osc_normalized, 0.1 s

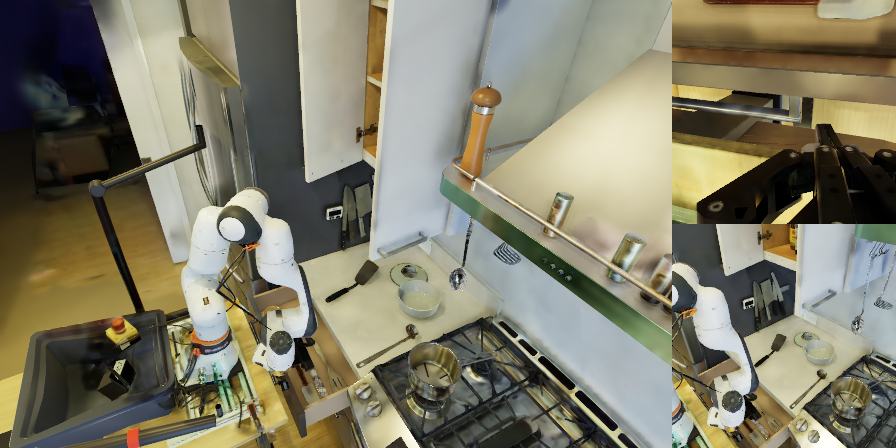R 165 -156 -9, 0 28 -96, 1 -96 -28, 0. Camera -19 -980 1290, 36 72 -59, 89 -45 0

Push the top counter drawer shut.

[0.003, -0.001, -0.034, 0.000, 0.000, 0.000, 1.00]
